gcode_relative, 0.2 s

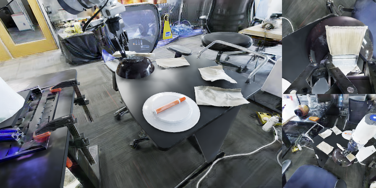R 451 238 85, 19 -13 -97, 53 85 -1, 52. Camera 331 -418 343, 21 76 -62, 95 -32 -7

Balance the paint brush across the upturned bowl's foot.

G91 G1 X-1.1 Y-0.1 Z-2.4 A0.0 B0.0 C0.0 S11.3
